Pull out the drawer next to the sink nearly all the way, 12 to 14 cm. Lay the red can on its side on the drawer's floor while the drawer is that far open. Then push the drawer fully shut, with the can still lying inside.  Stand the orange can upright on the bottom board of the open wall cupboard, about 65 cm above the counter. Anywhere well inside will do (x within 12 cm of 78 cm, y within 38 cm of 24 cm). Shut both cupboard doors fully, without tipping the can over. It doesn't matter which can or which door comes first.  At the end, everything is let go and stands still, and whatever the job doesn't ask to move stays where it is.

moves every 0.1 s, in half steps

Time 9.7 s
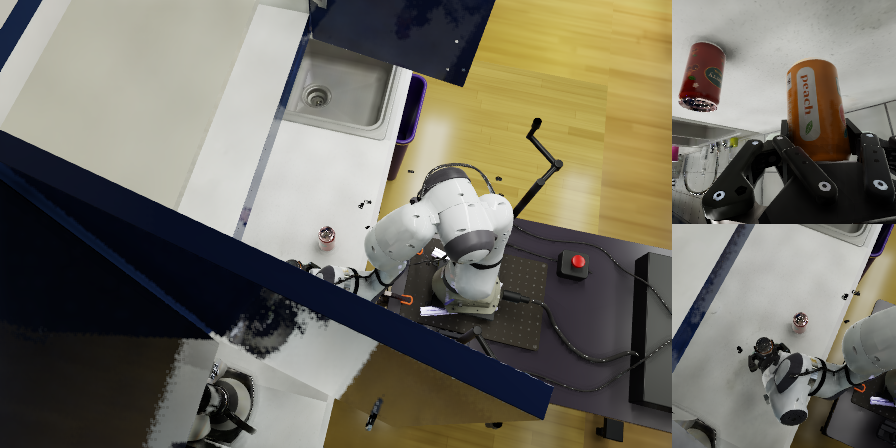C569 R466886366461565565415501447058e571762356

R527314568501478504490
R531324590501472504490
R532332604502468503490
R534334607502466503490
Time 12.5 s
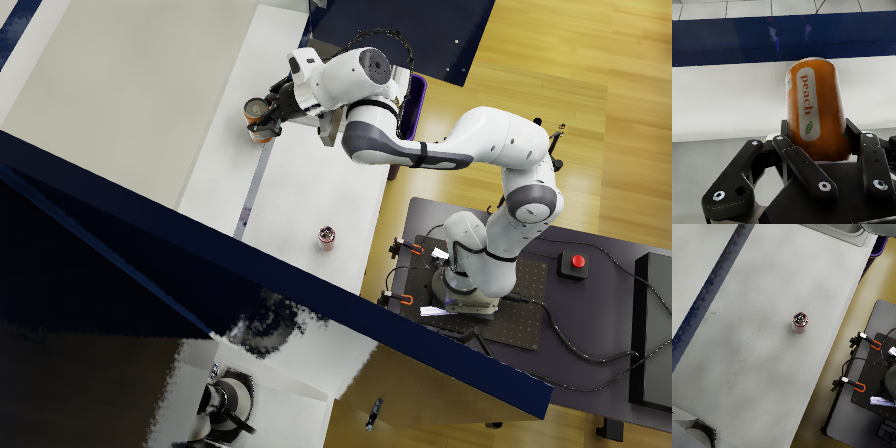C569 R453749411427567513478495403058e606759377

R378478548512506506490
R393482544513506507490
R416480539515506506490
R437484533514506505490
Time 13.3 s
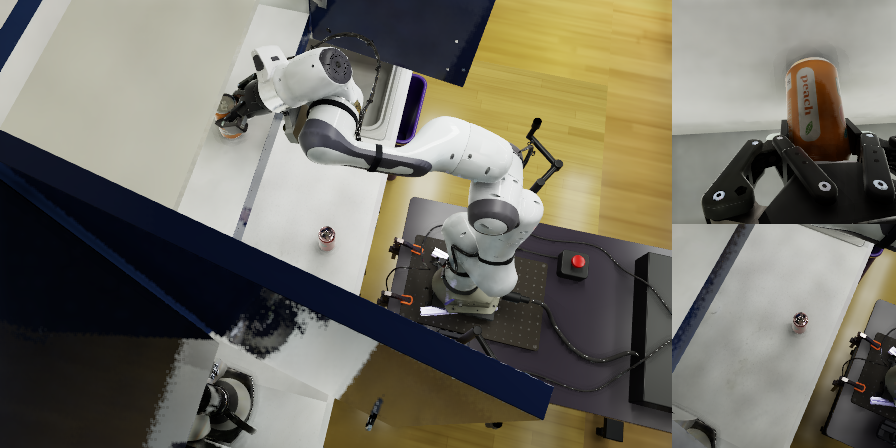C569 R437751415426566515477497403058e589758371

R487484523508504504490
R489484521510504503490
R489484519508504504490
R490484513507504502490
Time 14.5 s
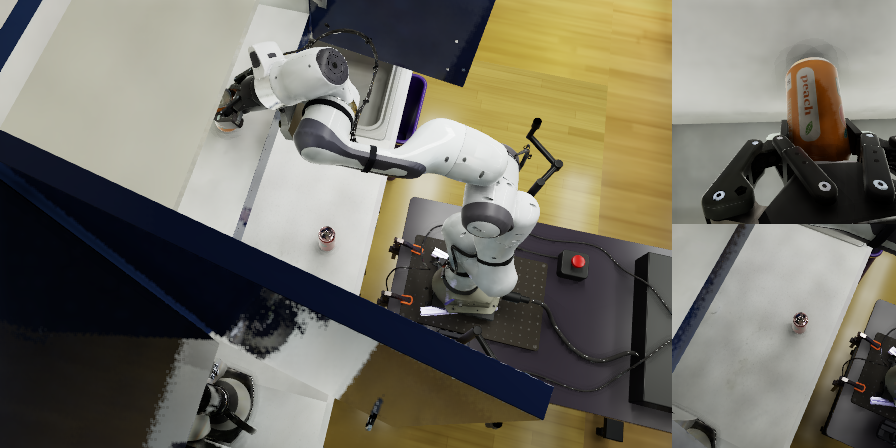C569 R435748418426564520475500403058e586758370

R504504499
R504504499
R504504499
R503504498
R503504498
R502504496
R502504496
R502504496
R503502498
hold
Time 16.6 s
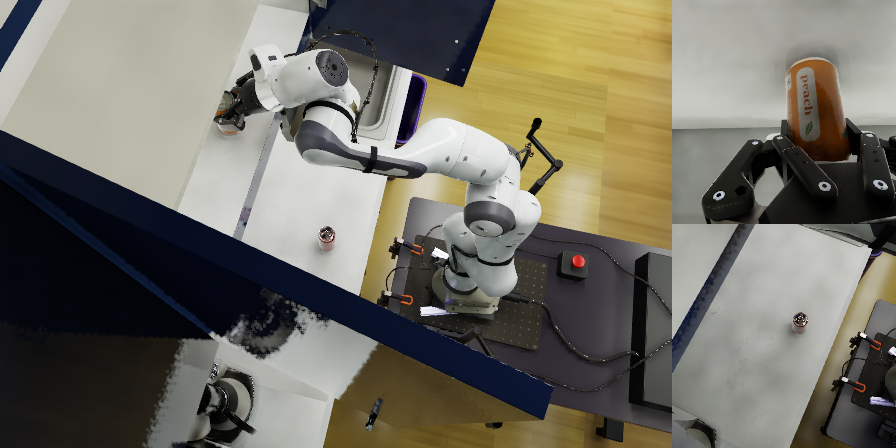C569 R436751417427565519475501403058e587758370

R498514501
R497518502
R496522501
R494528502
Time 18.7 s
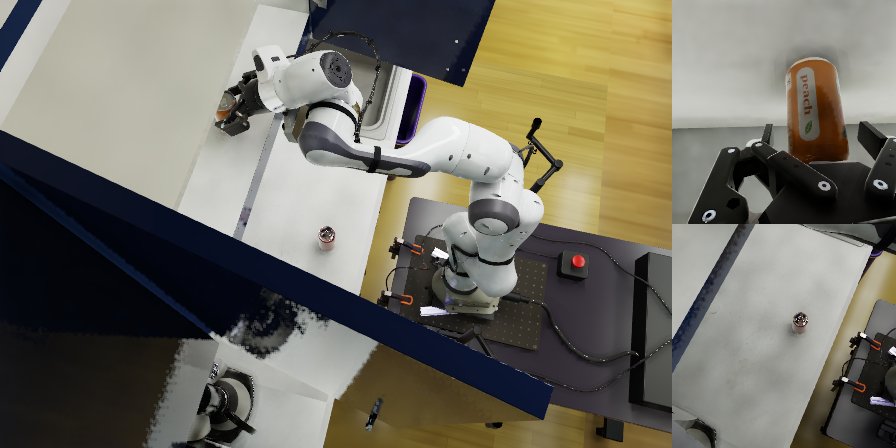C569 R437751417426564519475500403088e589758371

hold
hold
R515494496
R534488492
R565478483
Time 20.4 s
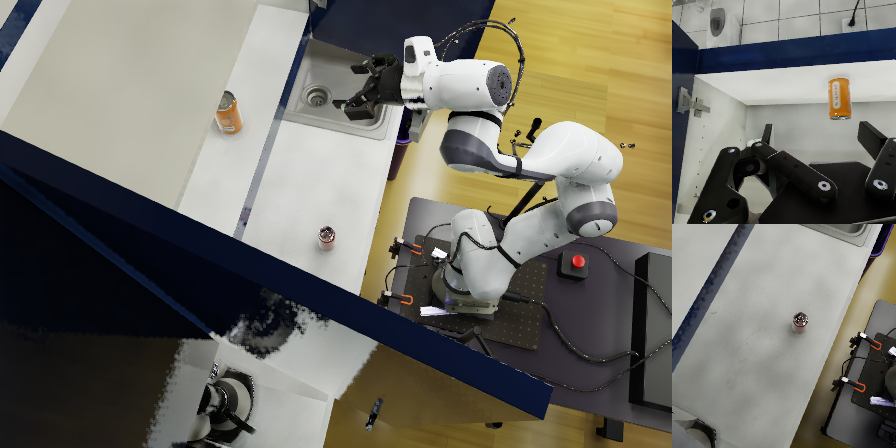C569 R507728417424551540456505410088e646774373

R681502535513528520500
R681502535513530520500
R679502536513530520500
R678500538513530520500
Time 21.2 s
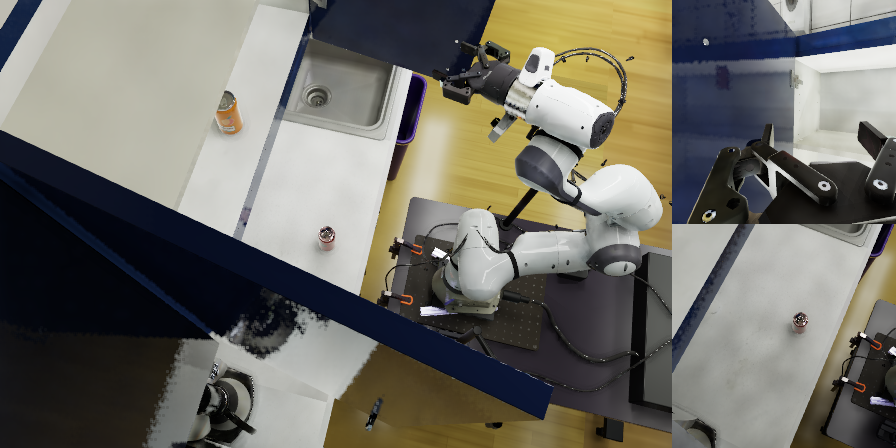C569 R561721430432526569429504429088e671801358

R670498541512528519500
R649502560511526517500
R628506578507522515500
R581512592503514510500
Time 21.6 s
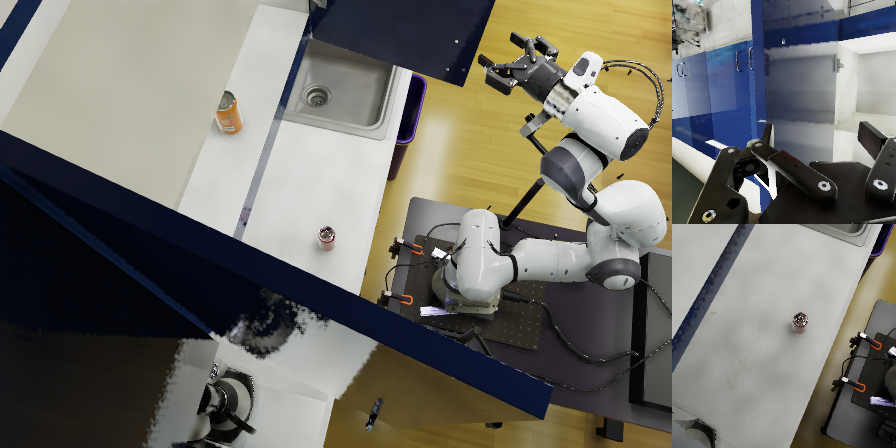C569 R585719437442516579420501441088e675812353

R543512596503506508500e503510508
R511508580e499494508
R497506565
R494502542
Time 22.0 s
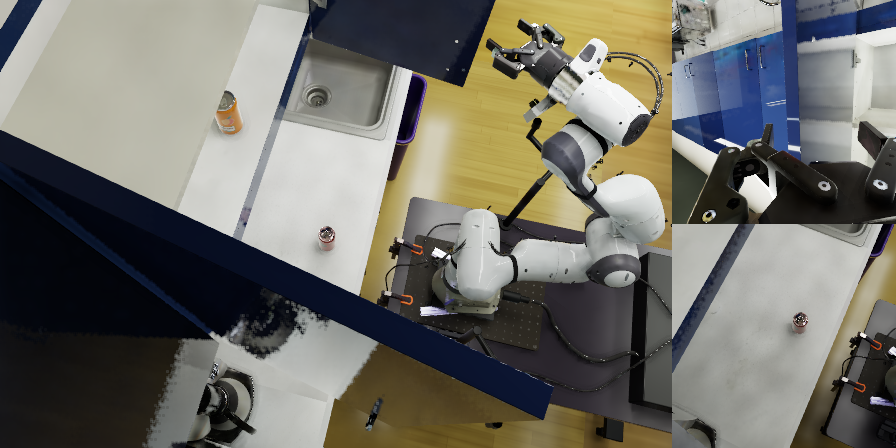C569 R589721447442514580419498442088e676813355

R494500528
R493498520
R495498519
R495498519
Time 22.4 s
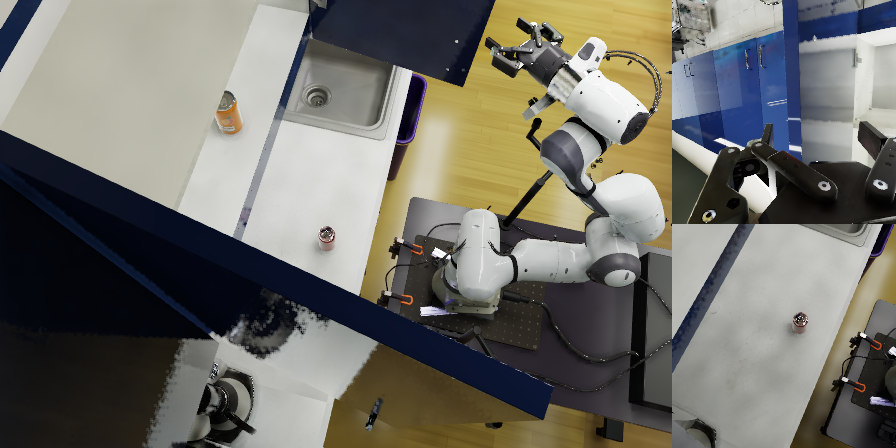C569 R589721448442514580419498442088e676813355

R496498518
R496500518
R499498511
R500498507
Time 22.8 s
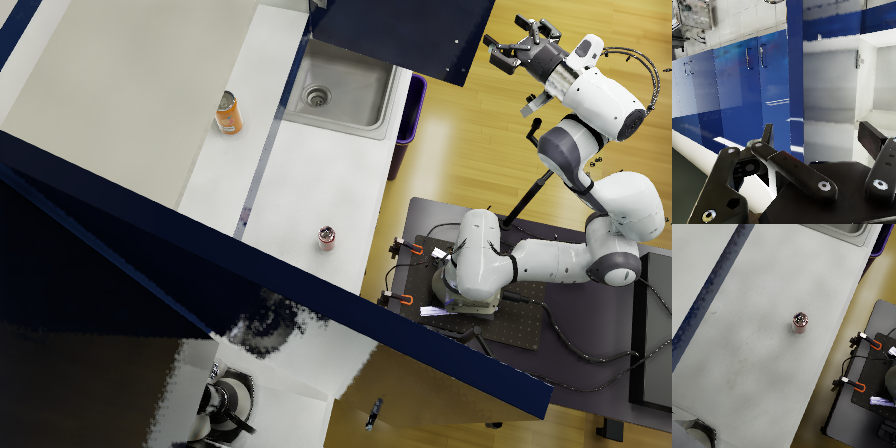C569 R588721450442514580419500442088e676812355

R501496502
R503496500
R503496500
hold
hold
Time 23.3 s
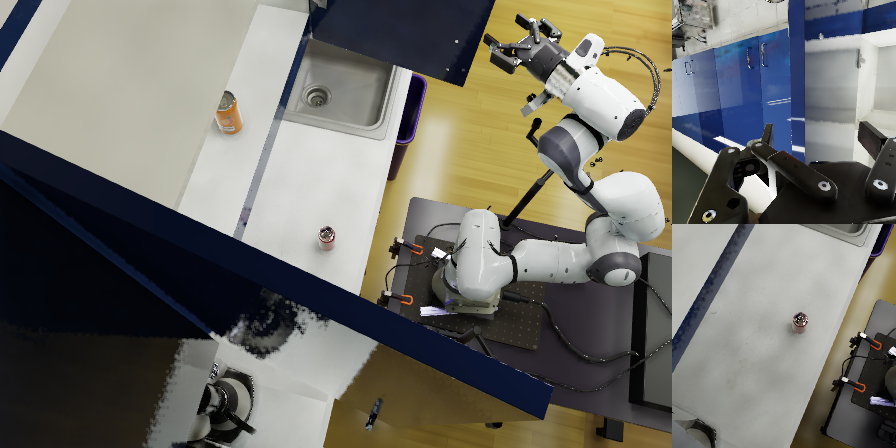C569 R588721450442513581419500442088e676812355

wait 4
R488504514
R478506530
R460510556
R444512575
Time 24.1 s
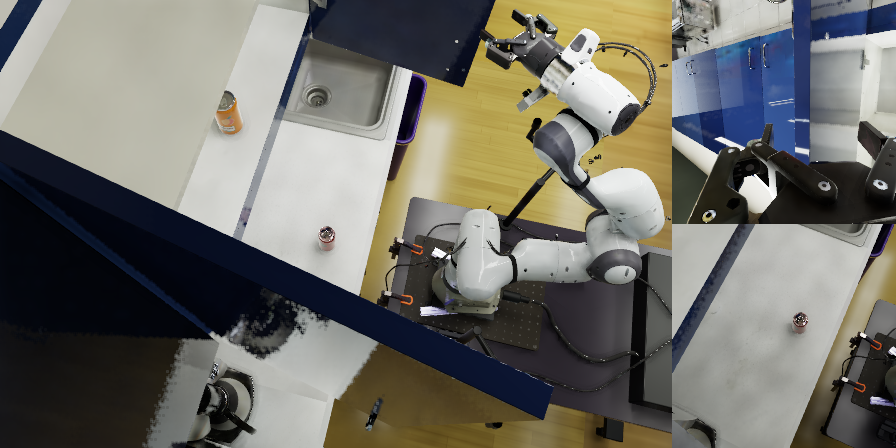C569 R586722455443514581418501443088e675810356

R428512568
R419508555e481456535
R420502508
R426496469498496504500
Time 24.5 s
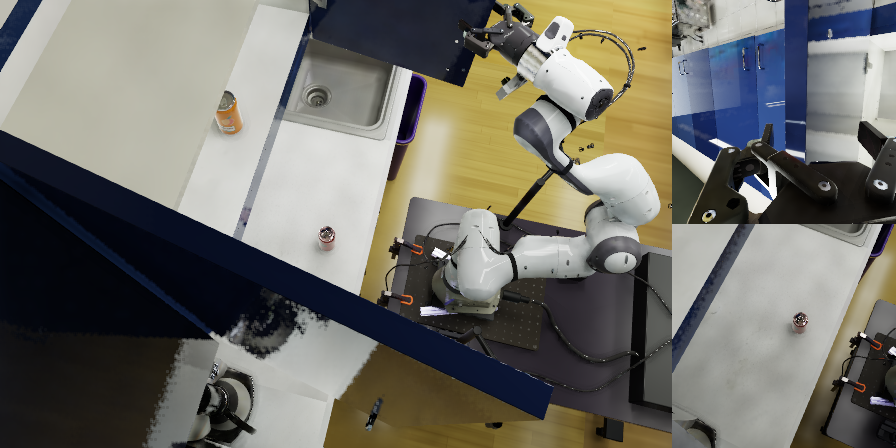C569 R576724463442515580419502441088e673804359

R427496418498494504500
R425498379498490504500
R406504345496486505500
R396514328492482503500
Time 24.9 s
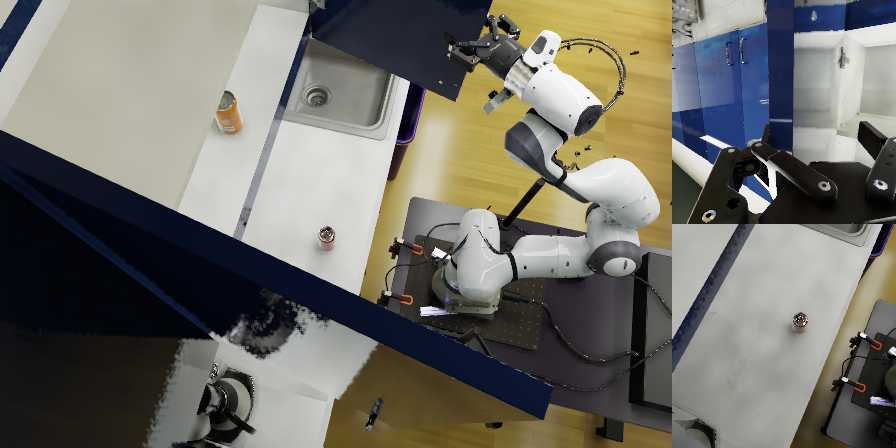C569 R565720449439513578421503438088e671801357

R387524327489482499500
R385528336485482494500
R376528351481484492500
R368524361479484489500
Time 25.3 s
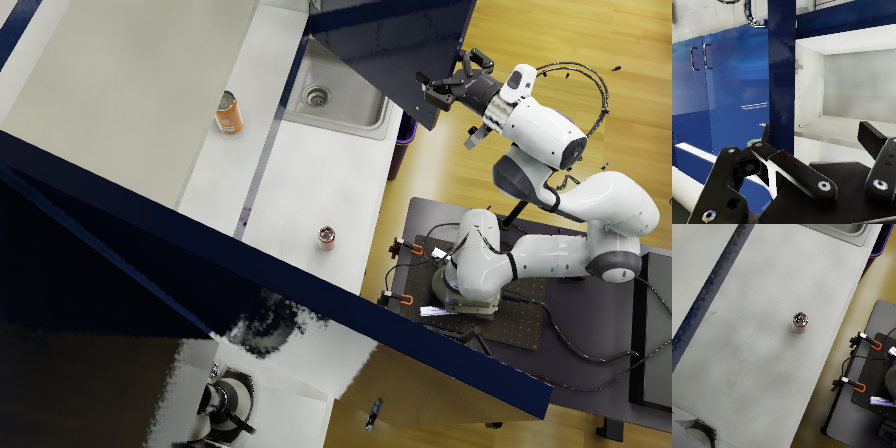C569 R547721425433517572427503431088e669797355

R355522374477482487500
R346516381477480487500e440414541
R336514394477478487500e428406550
R329512402477478487500
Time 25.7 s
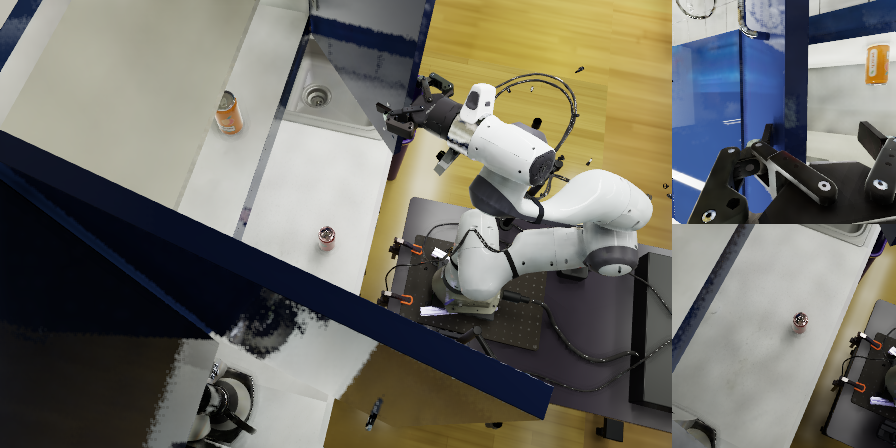C569 R525724409428526564434503425088e661786357

R323514417481476489500
R322512425485478491500
R317510439489476496500
R314508448490474500500
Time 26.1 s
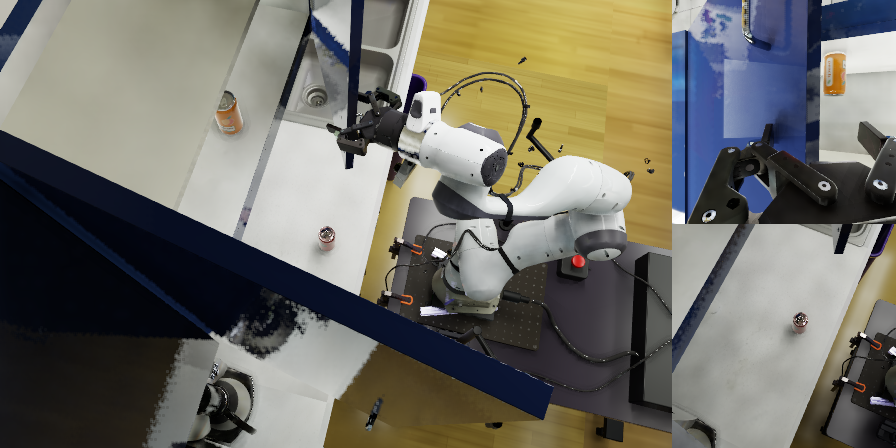C569 R498727400423533555444504418088e647773362

R322508465490472503500
R331506476490470503500
R359504484491470502500
R383498486493468500500
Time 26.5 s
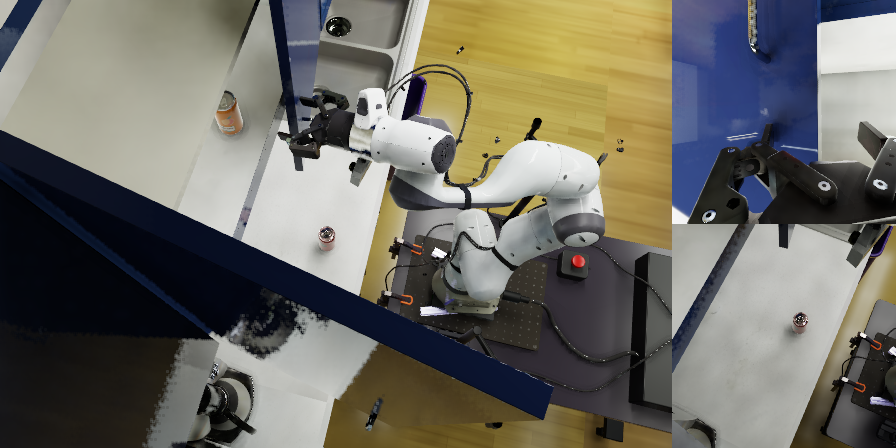C569 R473730399416534543455502411088e632764367

R419492486496472501500
R449488486496476501500
R477486483497482502500
R493486480497488502500
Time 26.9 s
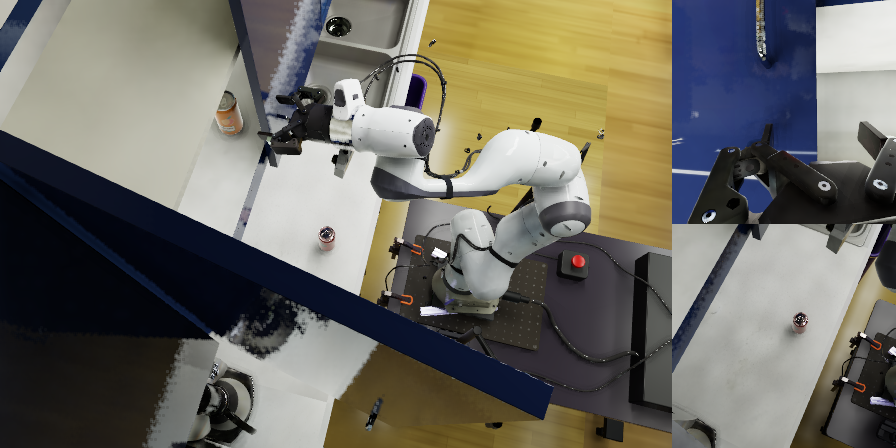C569 R464731400413534535463502407088e625762371

R503486480497492502500
R505488481496492501500
R505490481496492501500
R505492481496494501500
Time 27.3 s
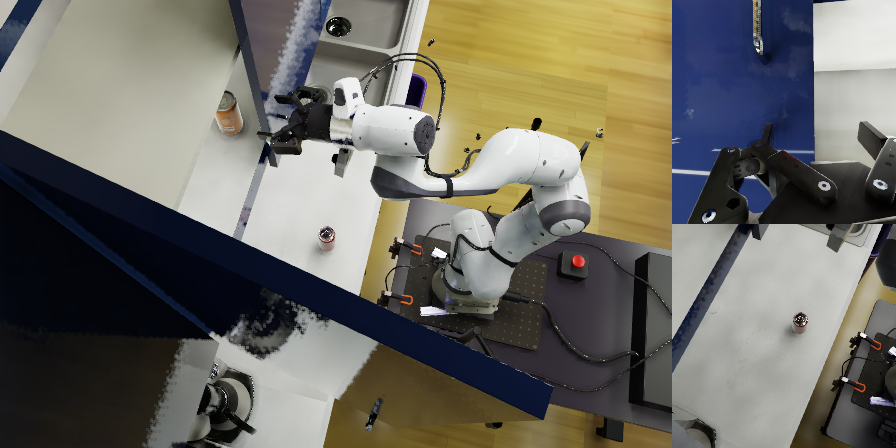C569 R464729399412534534465502406088e625762372

R506494485496496501500
R507498490
R508500497
R507502500
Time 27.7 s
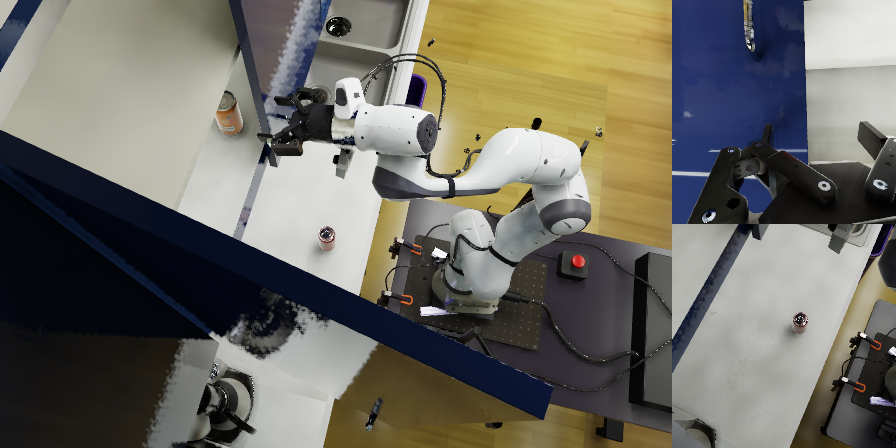C569 R464728397411534532466500406088e625762372

R506504501
R503506500
R502508499
R502508499
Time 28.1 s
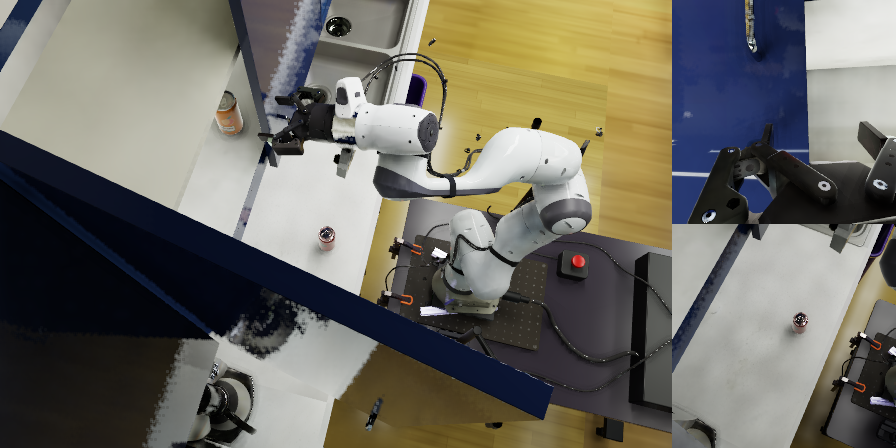C569 R464728397411534532466500406088e625762372

R502506499
R502504499
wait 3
R497502500
R493500500
R488498501
R485498504
R479496506
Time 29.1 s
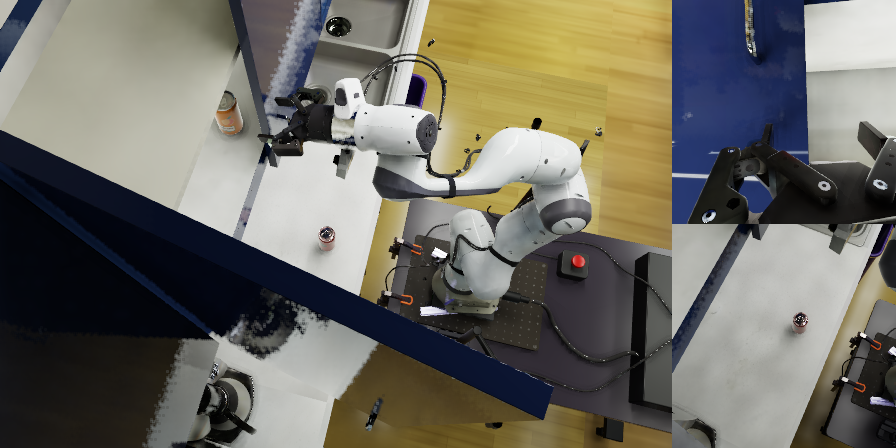C569 R464729397412535532466500406088e625762373

R478496507
R473492508
R472488509
R470484510
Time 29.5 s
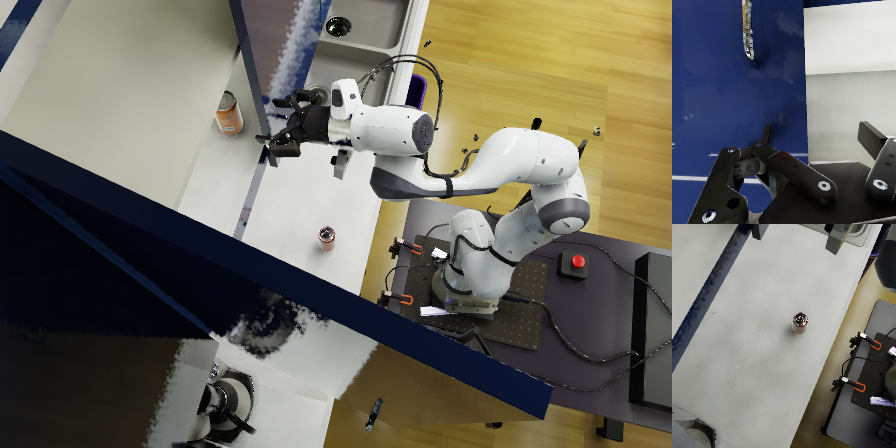C569 R463731397412536532466500406088e624762373

R470482510
R470480510
R500500500500500500500
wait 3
R506494498498500501500e504502499
R523478490495498504500e515504496
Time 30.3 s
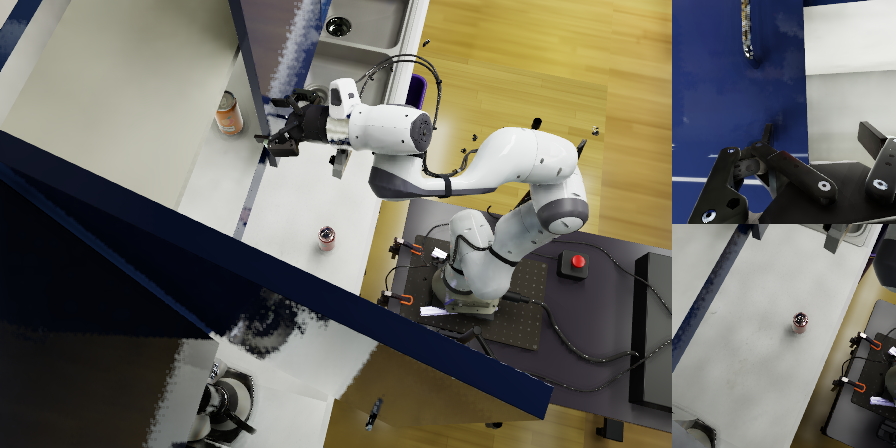C569 R462731398412536531466499406088e624762372

R547452476490498507500e531510488
R580424459485496514500e551516478
R612396442483494518500e572524465
R643378423481492522500e587532449
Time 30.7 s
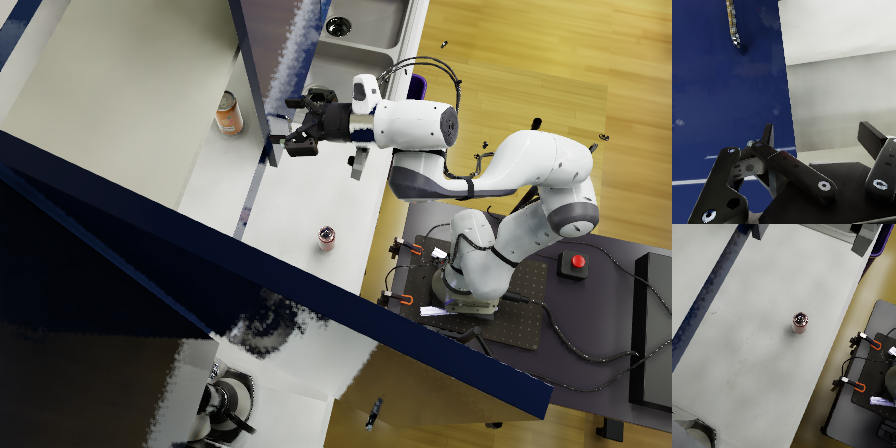C569 R473720390408532524471489405088e631765370

R668368397483488523500e596542434
R686368365484486525500e601552418
R696378332488484524500e599562402
R639422378495490516500e567546423
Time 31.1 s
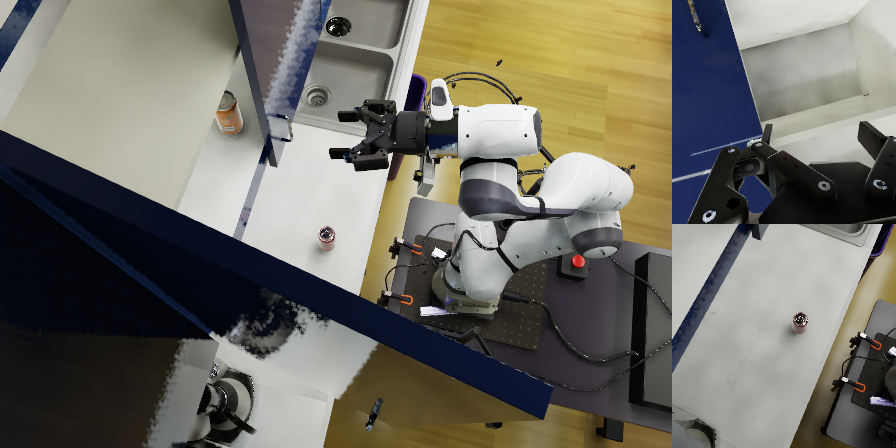C569 R501700367403521511484477404088e646772361

R637438357499490516500e562552410
R637452324502486516500e558560398
R649466270505480516500e558576375
R611482326506488511500e539560397
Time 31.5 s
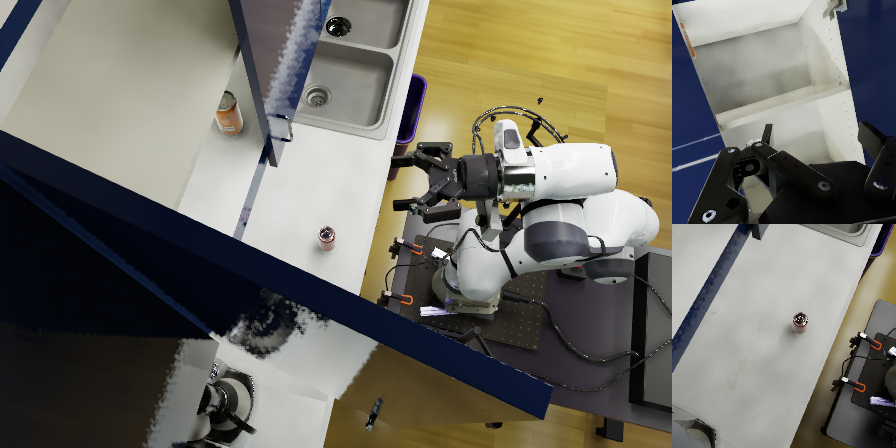C569 R524692337401513499498476403088e656782349

R604504310512490509500e532570384
R589530291516488508500e523578379
R578556254519486505500e515588368
R562582243524488505500e504598361
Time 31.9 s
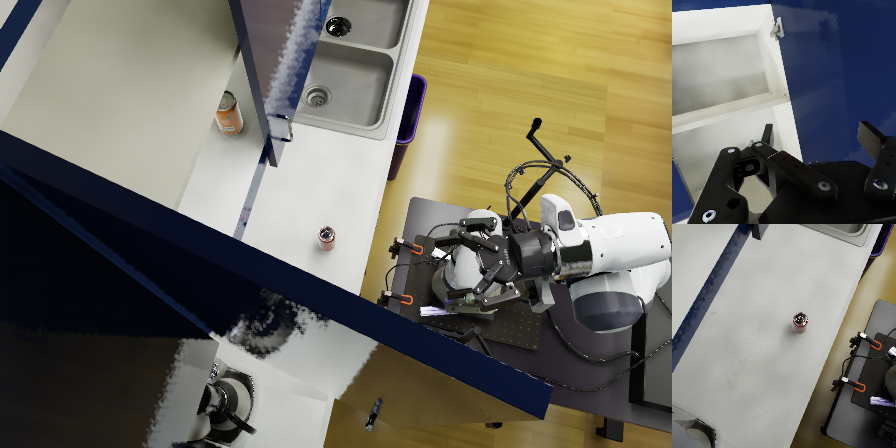C569 R540698301401510487511484402088e662794334

R539602258524492502500e492600362
R510610293524496499500e481592373
R490602336522498499500e474578394
R480580382516500498500e472558418
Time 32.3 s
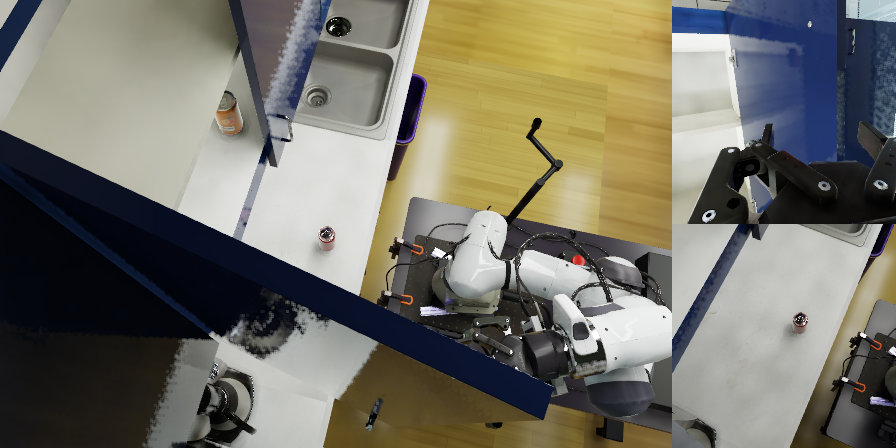C569 R545717266402513482518497402088e662808318

R479550430512502499500e477536444
R481518472e482514466
R484498495
R484488505
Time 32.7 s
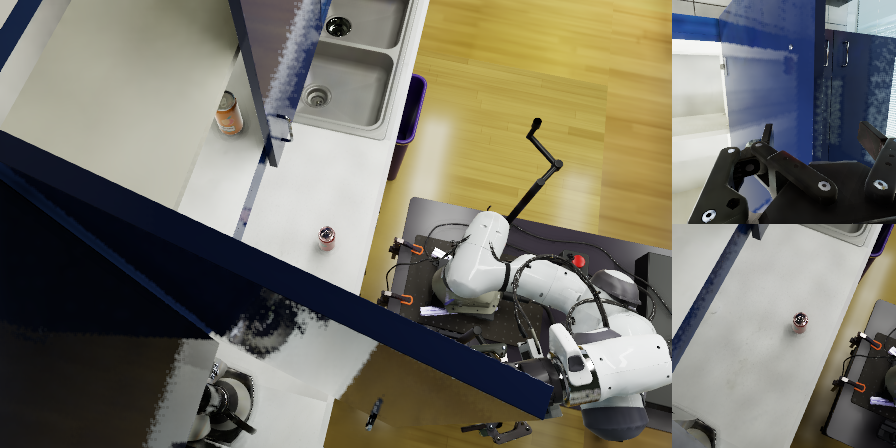C569 R545723259402514483518501402088e661813312

R482488506
R482486506
R482486506
R485488504
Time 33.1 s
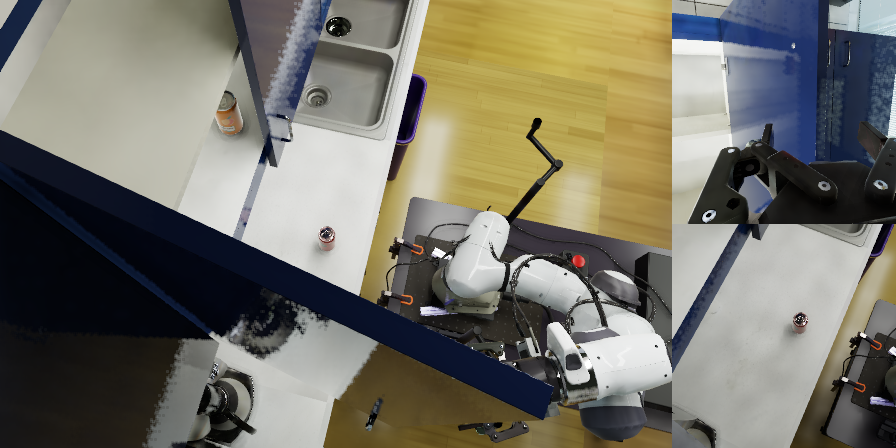C569 R543722260402514484517501401088e660813312

R490490500
R498492497
R502496496
R505500496
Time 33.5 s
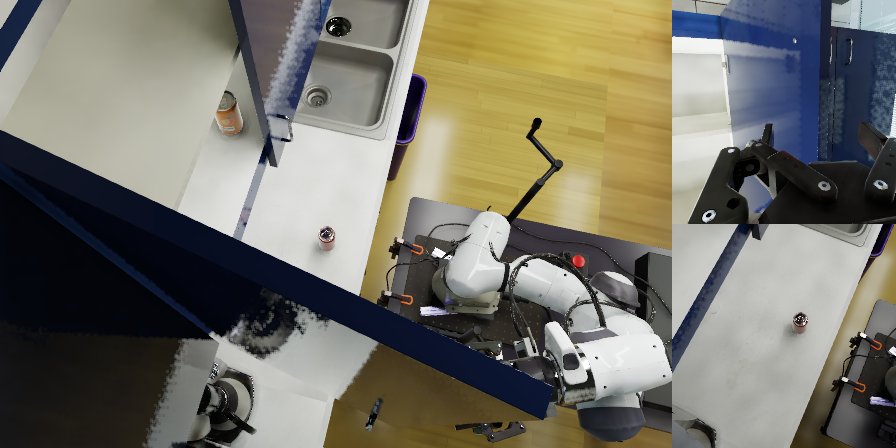C569 R542721260402514484516501401088e659812311

R504502499
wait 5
R482504496
R464506490
R433510481
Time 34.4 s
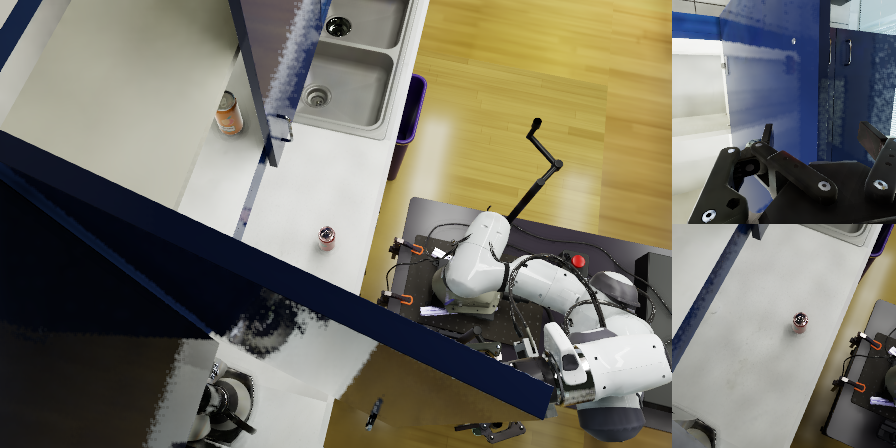C569 R541721259402515484517500401088e658811310

R405512472
R387508468
R380506469
R406500496e470468488
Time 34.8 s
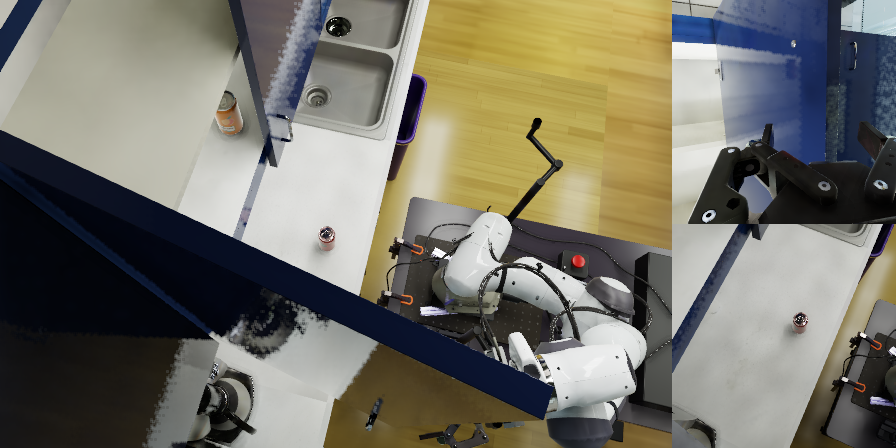C569 R526725256402516485515500401088e653808307

R437494523
R482492562499500506500
R512494591
R539500626500502503500
